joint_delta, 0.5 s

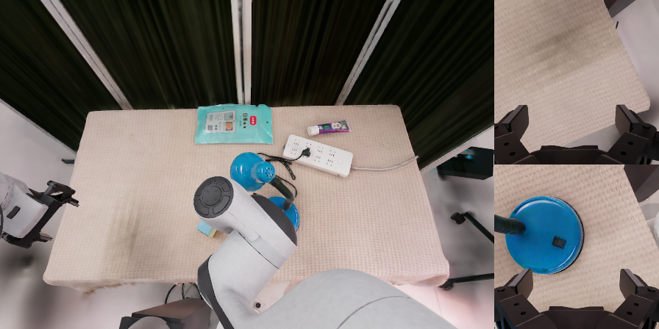R joints -4 -5 47 -151 -13 141 115, 319 -3 131, 6 -21 -98, -95 29 -12, 85. L joints 20 -32 19 -161 13 130 95, 271 459 218, 0 0 -100, -93 38 0, 83. Camera 187 -4 840, 40 6 -92, 10 -99 -2

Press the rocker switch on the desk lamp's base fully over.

R500491505497504498500501 L500500500500500500500501
